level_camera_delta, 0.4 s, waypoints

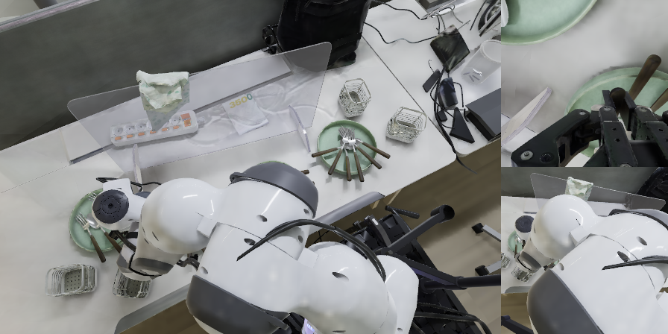R -361 944 219, -24 96 14, -50 0 -87, 14. Camera 1039, 0 92 38, 100 0 0

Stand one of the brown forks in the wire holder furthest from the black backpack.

R464437450479551478486
